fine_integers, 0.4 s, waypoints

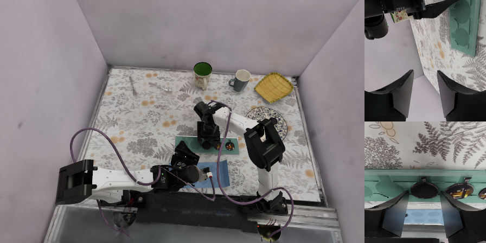R 272 -66 18, 1 1 -100, 1 -100 -1, 53. L 198 53 144, 83 -32 -46, -42 18 -89, 41. Camera -100 44 937, 47 2 -88, 4 -100 0
27242,-6582,1754,-31295,-126,-156,5256,19831,5339,14354,-12665,18784,-11351,4119

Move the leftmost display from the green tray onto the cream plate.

27304,-6633,1683,-31257,-136,-241,3635,19832,5264,14433,-12686,18835,-11407,4118
